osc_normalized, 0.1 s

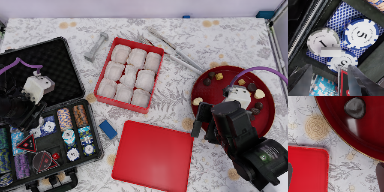R 276 -208 125, 61 -4 -79, -18 -98 -10, 88. L 317 336 102, 19 -17 -97, -64 -77 1, 36. Camera 146 -1 755, 34 -2 -94, -3 -100 1

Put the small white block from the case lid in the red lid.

[0.000, 0.000, 0.000, 0.000, 0.000, 0.000, -1.00, -0.003, 0.000, -0.021, 0.000, 0.000, 0.000, 0.18]
